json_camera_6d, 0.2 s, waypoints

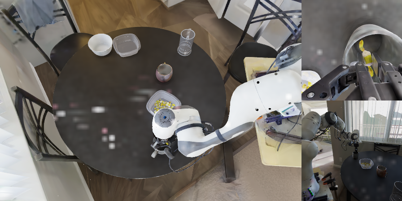R 57 203 978, 3 43 90, -69 66 -29, 19. Camera 1053, -1 -46 -89
{"arm": {"position": [0.057, 0.203, 0.978], "rotation": [0.720, 0.620, -0.312, -0.693, 0.659, -0.291], "gripper": 0.019}}

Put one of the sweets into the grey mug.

{"arm": {"position": [0.053, 0.214, 0.986], "rotation": [0.718, 0.616, -0.323, -0.696, 0.642, -0.323], "gripper": 0.000}}
